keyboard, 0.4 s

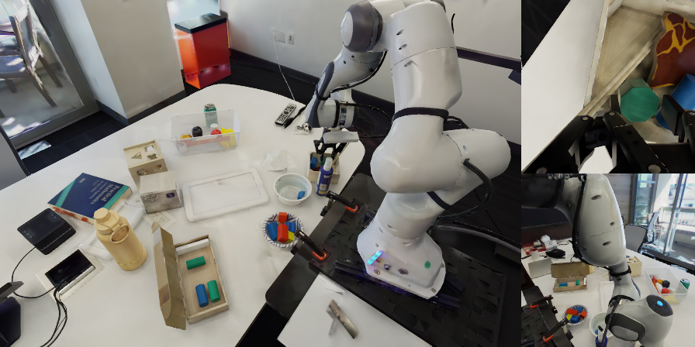R 295 840 913, 1 100 -9, -100 0 -8, 46. Camera 904, 0 72 70, 100 0 0

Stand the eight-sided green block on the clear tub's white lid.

-
